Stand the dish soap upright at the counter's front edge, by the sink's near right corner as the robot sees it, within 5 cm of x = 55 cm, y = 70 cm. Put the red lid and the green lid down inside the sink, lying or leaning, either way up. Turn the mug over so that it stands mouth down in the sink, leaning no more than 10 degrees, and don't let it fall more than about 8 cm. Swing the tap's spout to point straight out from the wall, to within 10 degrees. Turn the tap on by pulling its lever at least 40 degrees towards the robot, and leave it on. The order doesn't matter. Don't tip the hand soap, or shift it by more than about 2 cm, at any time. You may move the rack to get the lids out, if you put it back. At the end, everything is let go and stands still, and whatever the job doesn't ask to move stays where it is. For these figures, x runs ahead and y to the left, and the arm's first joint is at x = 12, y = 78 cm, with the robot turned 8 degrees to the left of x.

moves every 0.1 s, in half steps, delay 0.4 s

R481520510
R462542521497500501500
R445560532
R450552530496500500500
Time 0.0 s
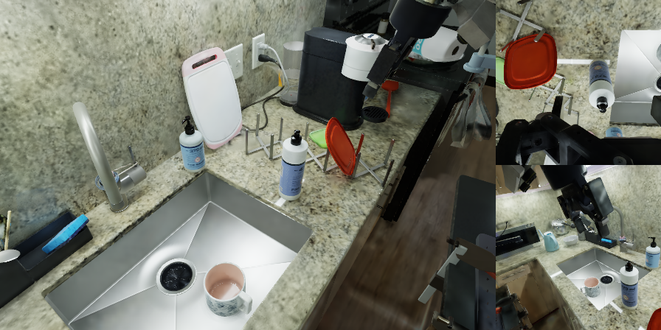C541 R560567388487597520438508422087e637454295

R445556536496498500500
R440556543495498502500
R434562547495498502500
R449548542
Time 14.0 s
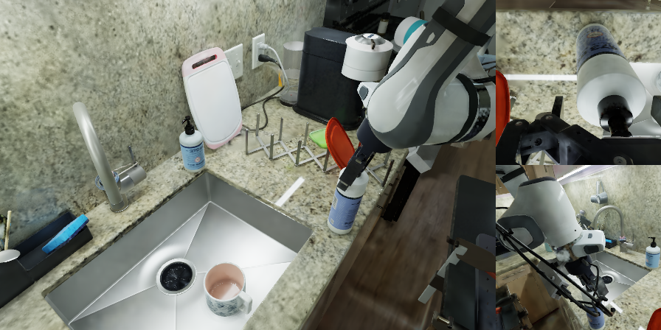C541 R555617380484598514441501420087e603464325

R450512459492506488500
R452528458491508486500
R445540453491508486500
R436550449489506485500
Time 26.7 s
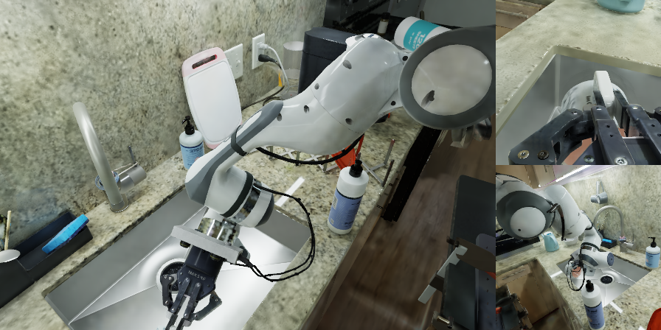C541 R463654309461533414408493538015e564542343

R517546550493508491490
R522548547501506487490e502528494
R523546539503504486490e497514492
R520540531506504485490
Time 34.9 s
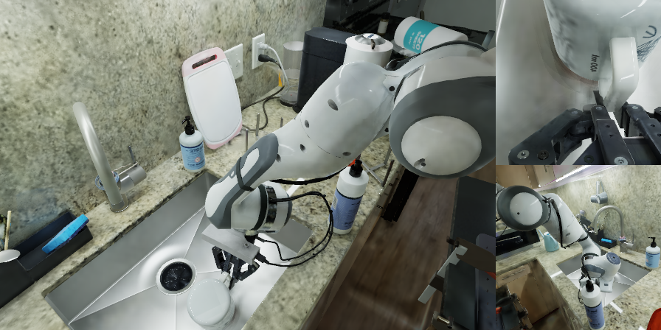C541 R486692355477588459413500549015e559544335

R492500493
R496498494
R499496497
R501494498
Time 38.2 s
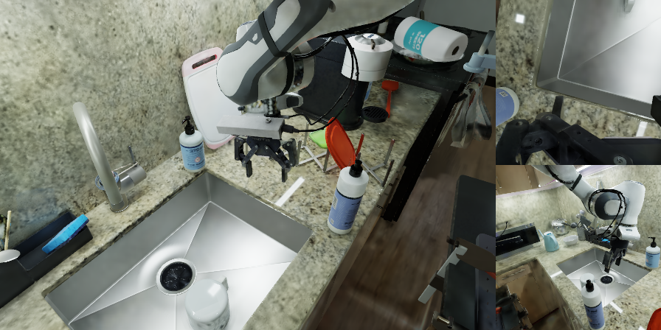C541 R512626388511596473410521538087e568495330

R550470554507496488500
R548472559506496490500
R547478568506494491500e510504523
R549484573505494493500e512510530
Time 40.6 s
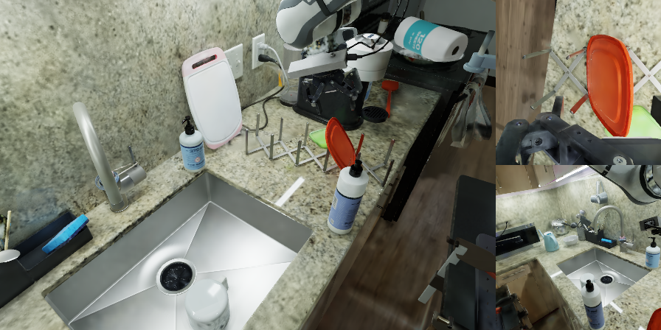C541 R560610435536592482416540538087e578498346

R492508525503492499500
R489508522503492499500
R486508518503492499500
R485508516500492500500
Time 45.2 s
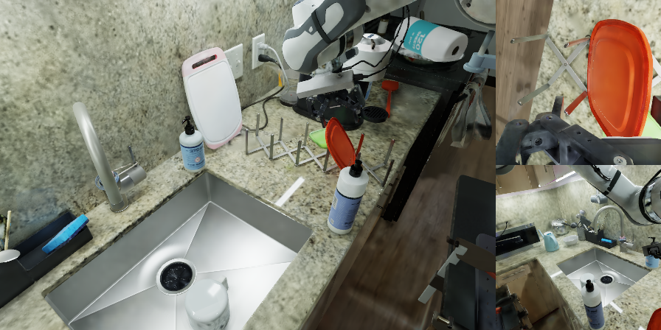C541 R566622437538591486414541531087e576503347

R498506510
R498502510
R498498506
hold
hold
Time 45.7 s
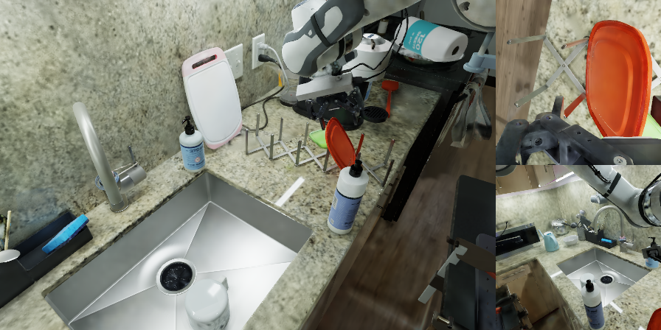C541 R565624437538591486414541530087e576504348

R500498496
R501498496
R501498496
R503498497
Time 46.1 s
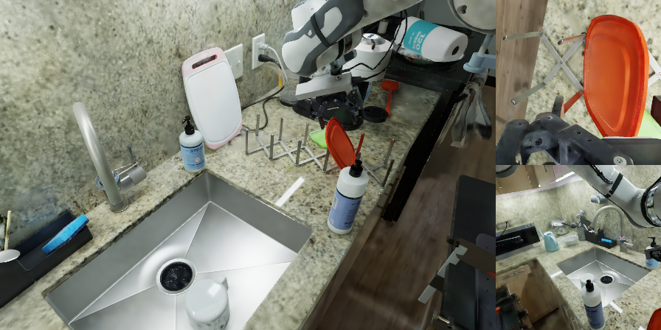C541 R565624439538592487414540530087e576505349

R503498497
R503498497
R503498497
hold
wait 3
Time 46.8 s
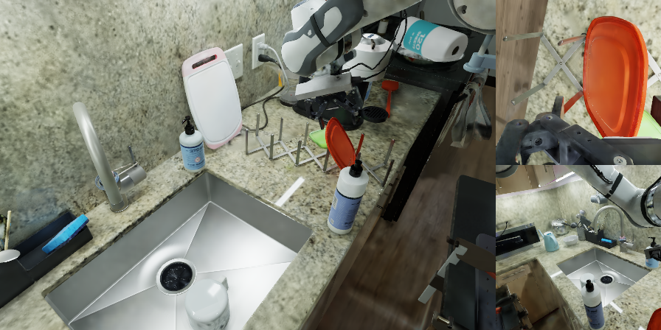C541 R565624439538592486414540530087e576505349

R500498500501498498460
R500498500501498498460
R500498500501498498460
R500498500501498498460
R502498501501498498460
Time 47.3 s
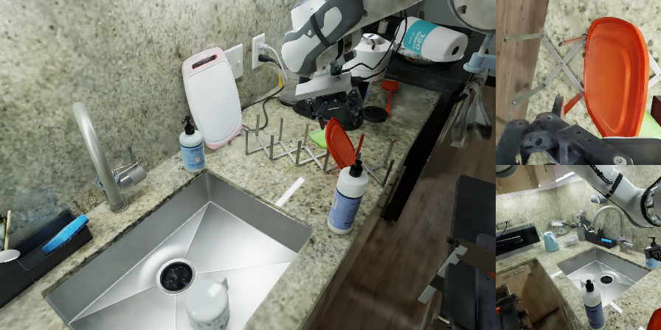C541 R565624438538592486414540530085e576505349

R502500501501498498460
R503500499501500498460
R503500499500500500464
R503500499500500500474
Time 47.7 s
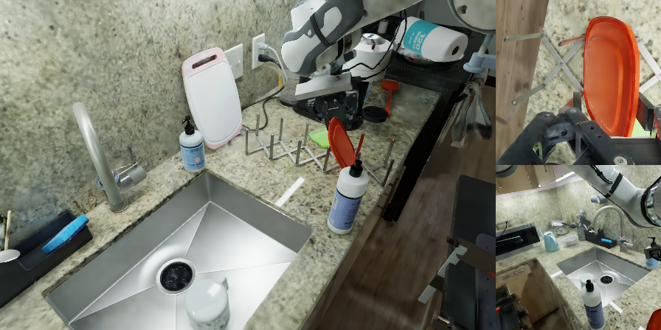C541 R565624438538592486414540530050e576505349

R503500499500500500483
R500500500500500500492
R497502501502500501493
R497502501501500503493
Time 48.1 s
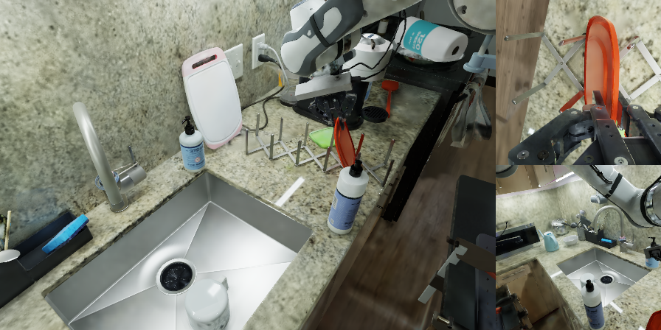C541 R565624438538591486414541530012e576505348

R497502501
R497504501
R496504500
R496504500
R505482493506500517493
R513460488511500532493
R519440479515502544493
R522424466516502553493
R517418436514508553493
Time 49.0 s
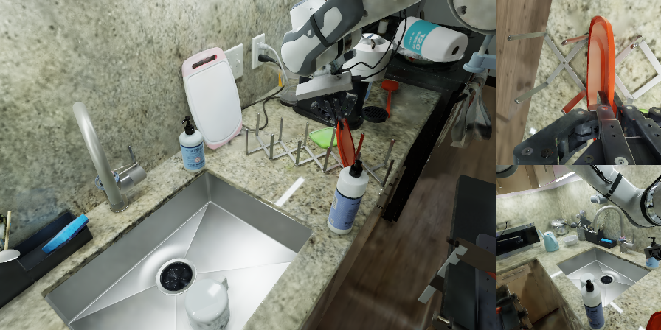C541 R565624438539591486414541530007e576504348

R510416414513514550493
R494426390510520540493
R479438378508524533493
R472450380507526526493
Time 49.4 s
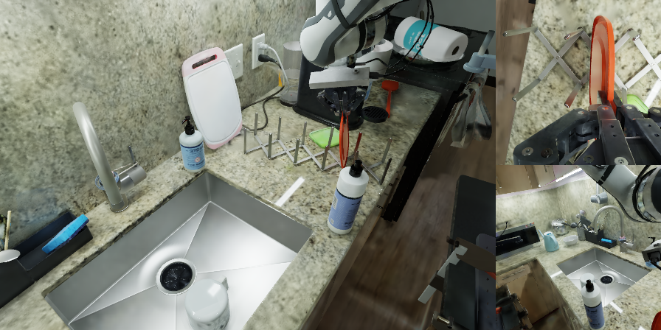C541 R567618440522597495408522533006e581492344

R465460381506528522493
R461466386505528519493
R463468391505528519493
R459474396504526517493
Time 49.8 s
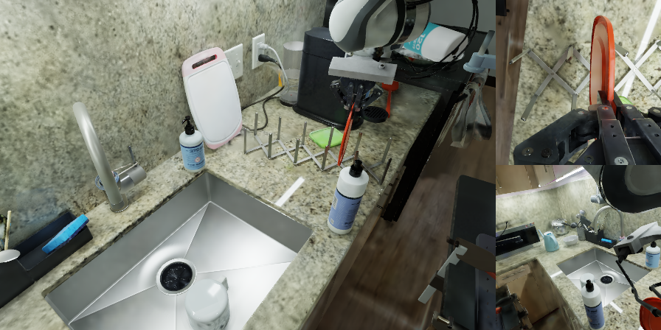C541 R567609430503600501409503541006e590477336

R456480399503522514493
R452484404502520511493
R446492408501516509493
R444498414500512506493
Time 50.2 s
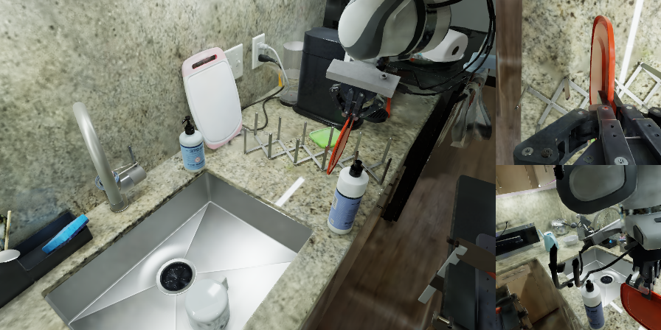C541 R561606415496600505414494551006e595469327

R442502417500508506493
R457500440500506504493
R456502442500506504493
R452502441499506504493
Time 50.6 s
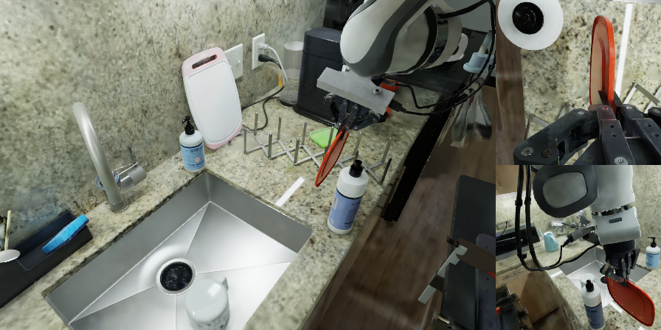C541 R553606402492599507419490557006e597465321

R445504433499506504493
R455502446499506504493
R454506443499506502493
R452508442499506502493
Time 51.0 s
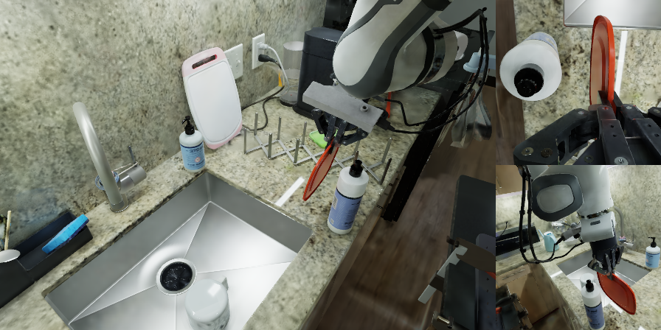C541 R545608392491599507419489558006e595465317

R444512435
R455512450
R453516449
R451518449
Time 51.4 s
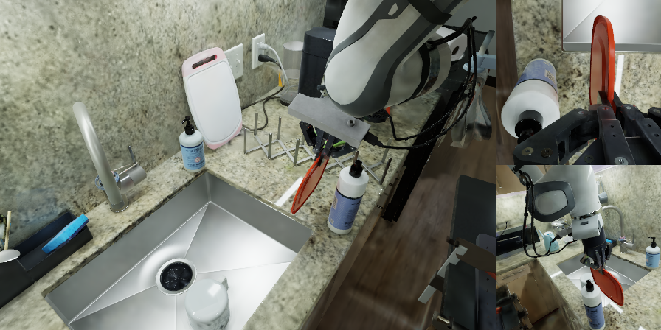C541 R538610383491599507419488558006e593465314

R443520441
R451516455
R449526454
R448534456
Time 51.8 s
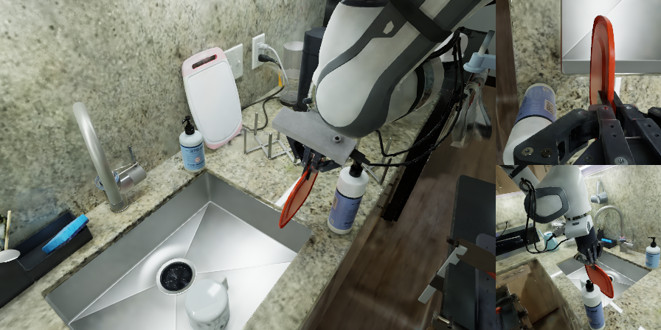C541 R530611374490599507419488558006e591465311

R448538458500506500493
R449556461
R454570465500506500493
R461570474500506500493
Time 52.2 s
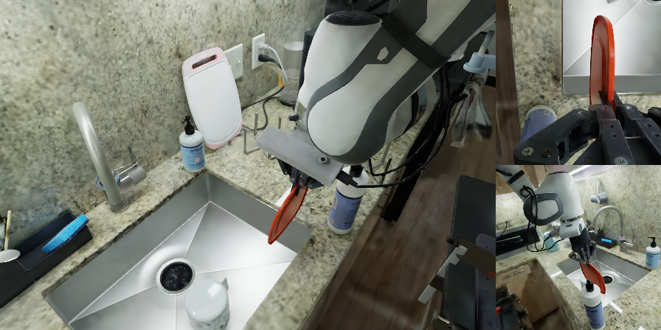C541 R524614365490599507419488558006e587467308

R472582485500506500493
R479590494499506502493
R483596500499506502493
R490602505
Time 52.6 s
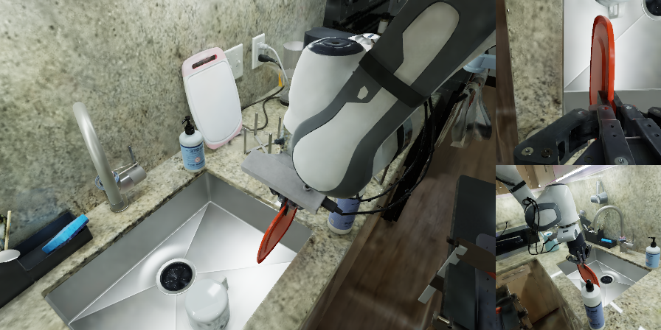C541 R518621357490599507419488558006e581471307

R491606507
R491602507
R489582506
R486572508
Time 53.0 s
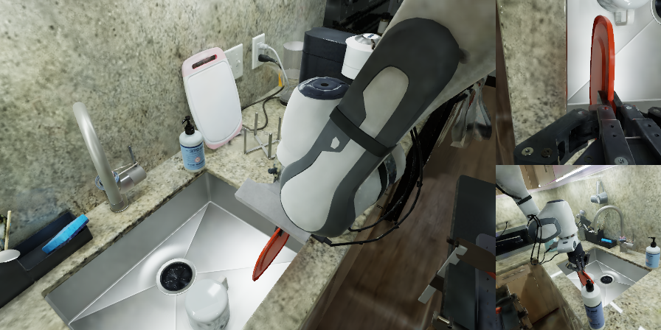C541 R516633354491599507420488559006e572479309

R486560508
R487554506
R489548506
R489540506
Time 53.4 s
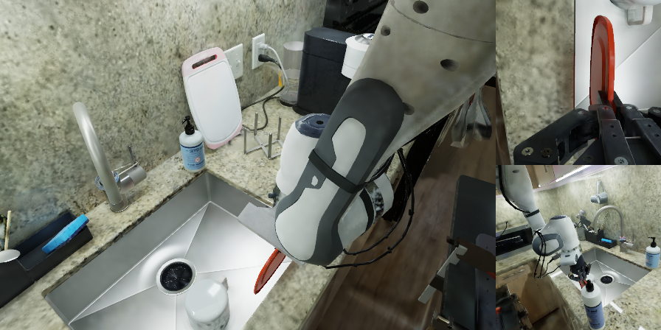C541 R517647353491599508420488559006e566488314

R489534506
R489528506
R490526505
R491526505
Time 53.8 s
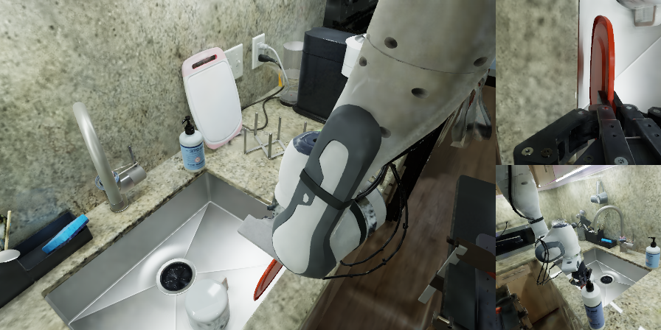C541 R517654353491599508420488559006e563494317

R491526505
R491520505
R491514507
R491510507
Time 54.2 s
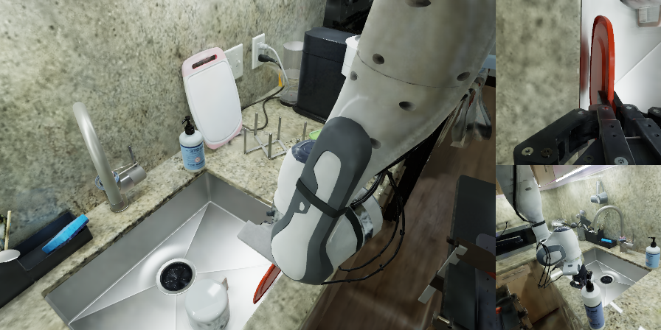C541 R517658353491599508420488559006e561497318

R491506505
R493504506
R493504506
R493504506
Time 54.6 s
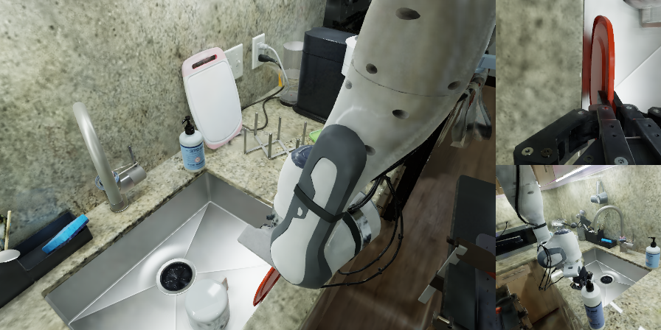C541 R517660353491599508420488559006e560499319

R496504505
hold
hold
R501502496
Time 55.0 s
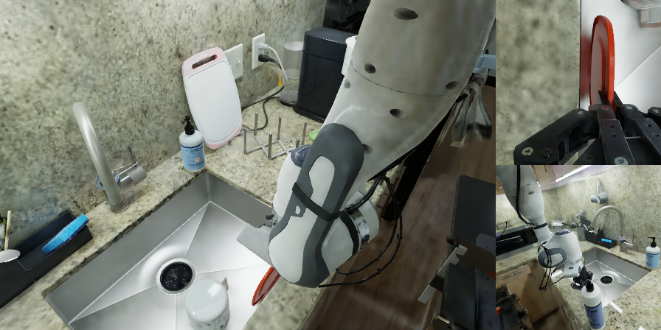C541 R516660353490599507421488560006e560500320

R501502496
R501502496
R501502496
hold
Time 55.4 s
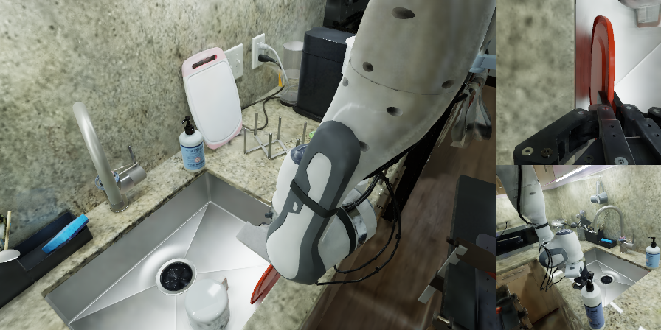C541 R516661354490599507421488560006e560500321

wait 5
R503502499500500500514
R503502499500500500509
R503502499500500500509
hold
R495492507
R495490507
R495490507
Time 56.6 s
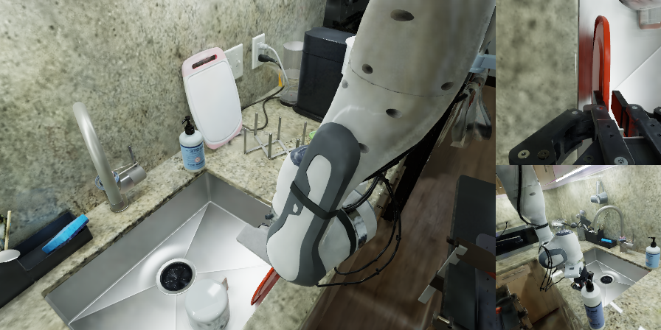C541 R516662353490599507421488560016e560501321

R498492506
R500492504
R501494503
R502494501
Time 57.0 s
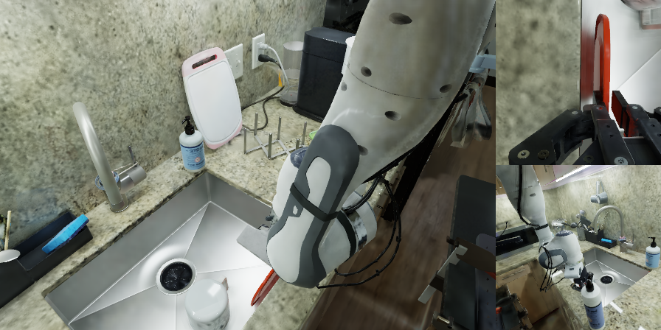C541 R516662353490599507421488560015e560501321

R502494501
R504464500
R510434497
R519412518499504497500
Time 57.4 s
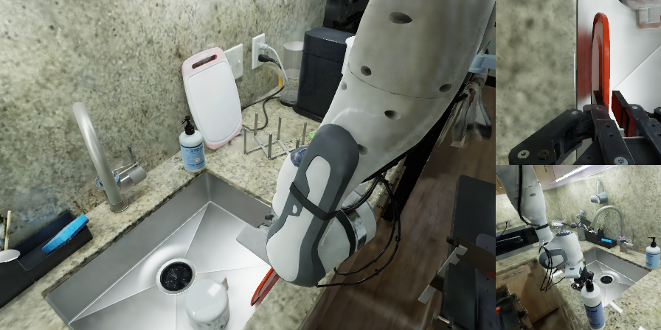C541 R516662354490599507421488560015e560501321

R529400537498506495500
R537400564494510493500
R540406584494514493500
R544412597492514493500
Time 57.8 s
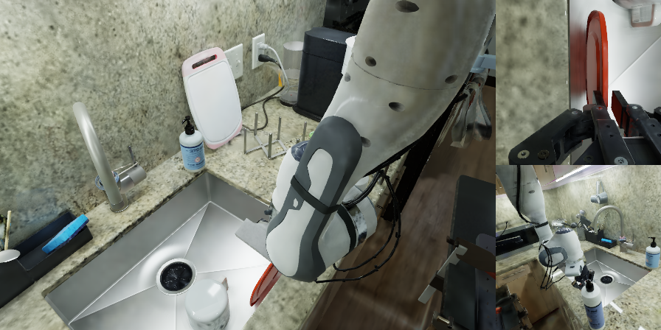C541 R515658355489599508421486560015e562498321

R543418603492514493500
R539430593494512493500
R532442583493510495500
R527452573493508495500
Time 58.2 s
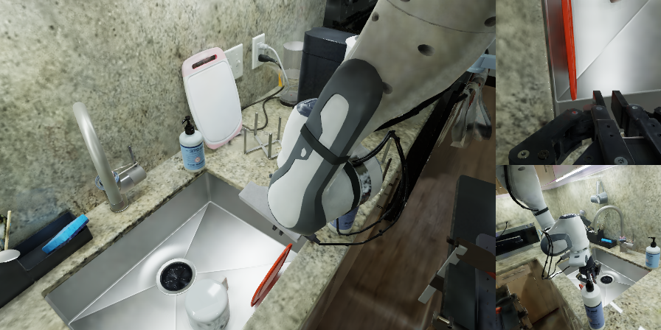C541 R518644367490599509425487565015e568488319

R528460571493508495500
R529464574494508493500
R531466574494508493500
R535468576494508493500
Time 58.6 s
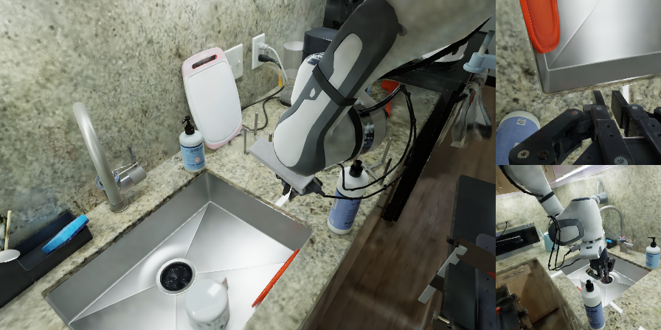C541 R524633383492599508430489571015e574482321

R537470577493508495500
R539472575495508496500
R541474576495508496500
R545478578494508493500
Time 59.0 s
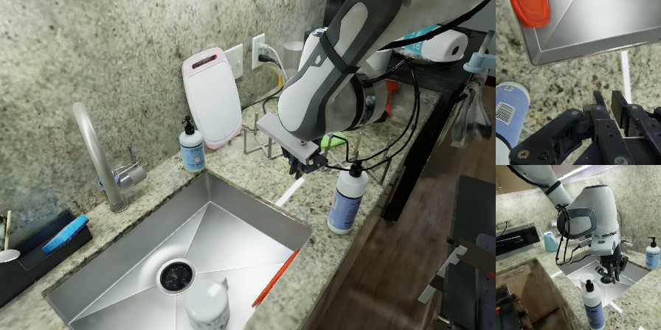C541 R529627395493600507434490575015e577480324

R546480576494508493500
R547484578494508493500
R550490580494508493500
R552494581494506493500
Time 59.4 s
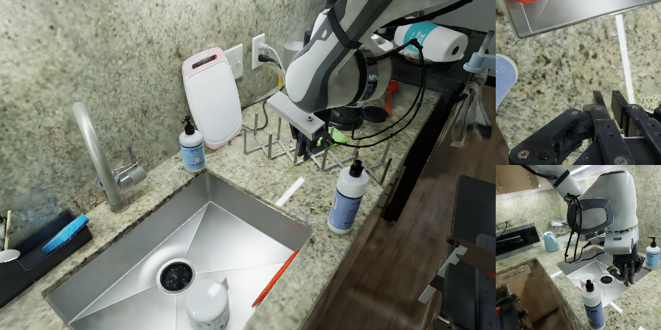C541 R536623407494600506439491579015e579480328

R553500583497506492500
R553502585497508492500
R553504585495508491500
R536508561495504491500
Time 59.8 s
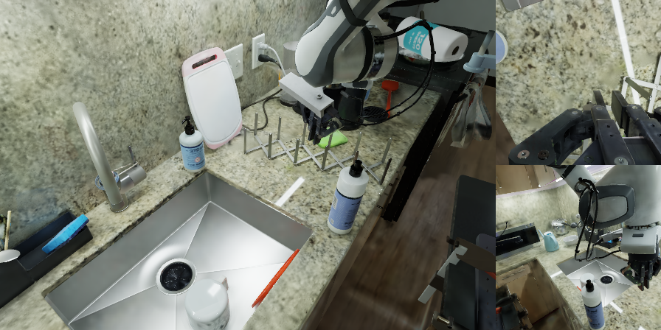C541 R543618418494600504443493582015e582480332

R535508563495504491500
R538510568497504492500
R544508575495506491500
R551516584495506491500
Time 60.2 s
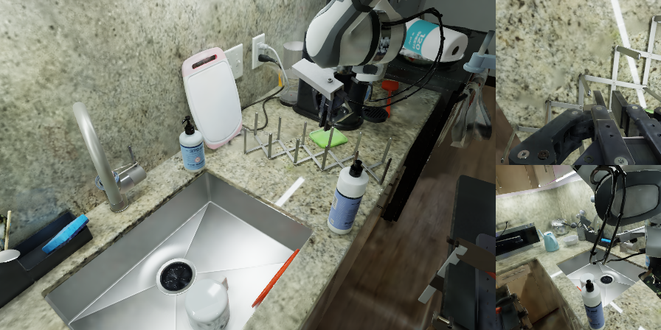C541 R552616430495600504448494585015e585482337

R554524588495508491500
R544530575495506491500
R538546573495504491500
R532560571497504492500
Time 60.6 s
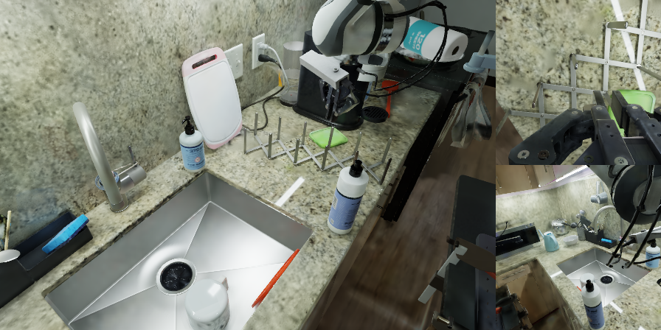C541 R558615439495600503451495587015e586485342

R522558558496504494500
R516574552496502494500
R510580547495502496500
R507582543
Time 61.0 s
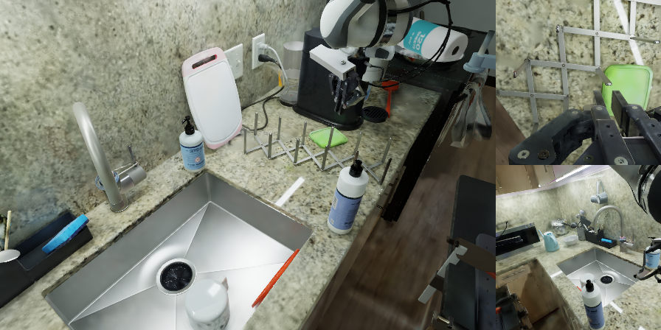C541 R566617449497600502455497589015e587490348

R500564532
R500558528
R496550522496500499500
R495548519
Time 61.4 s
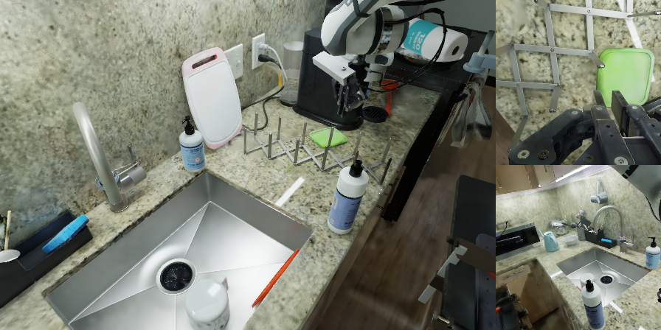C541 R571624456499600502458498591015e587498354

R495546517
R496544516
R495540513
R496538511494500500500
